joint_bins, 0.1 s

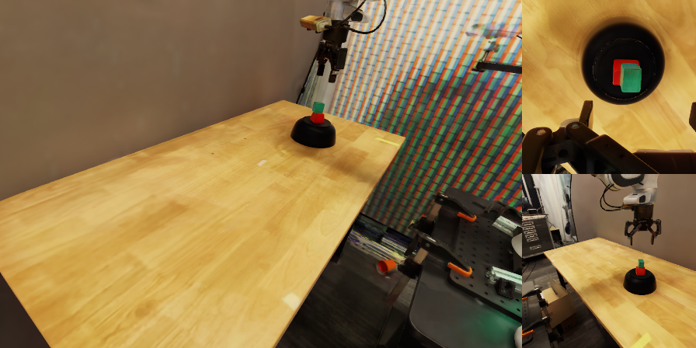R joints 9 31 -26 -88 14 115 105, 673 -144 214, 0 0 -100, 82 -58 0, 82. Camera 262 699 394, 50 -68 -53, -76 -65 11

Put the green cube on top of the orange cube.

done
